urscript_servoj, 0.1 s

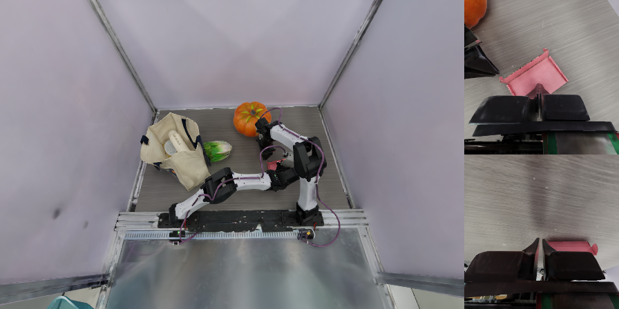R joints 24 115 86 -55 1 13, 331 -151 41, 9 3 -100, 19 -98 -1, 8. L joints -75 139 108 -14 -43 -34, 250 -237 44, 78 -33 -53, -39 -92 0, 0. Camera -170 16 951, 50 2 -87, -1 -100 -3
servoj([0.4205, 2.0062, 1.5008, -0.9666, 0.0131, 0.2343]) # right
rq_move(233) # right
servoj([-1.3012, 2.4190, 1.8772, -0.2392, -0.7438, -0.5852]) # left
rq_move(255) # left

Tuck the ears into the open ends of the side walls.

servoj([0.4146, 2.0462, 1.5301, -0.9939, 0.0150, 0.2282]) # right
rq_move(216) # right
servoj([-1.3049, 2.4258, 1.8973, -0.2693, -0.7353, -0.5812]) # left
